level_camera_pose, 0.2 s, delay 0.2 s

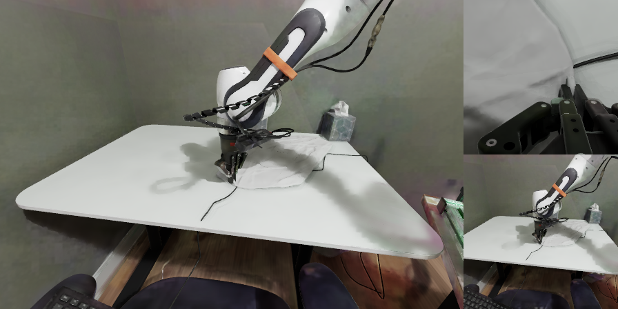R 5 370 583, 1 100 -2, -70 0 -72, 9. Camera 390, 1 43 90, 100 -1 0
R501593396501600498430500428009

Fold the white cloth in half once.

R503568398502600498429500429000
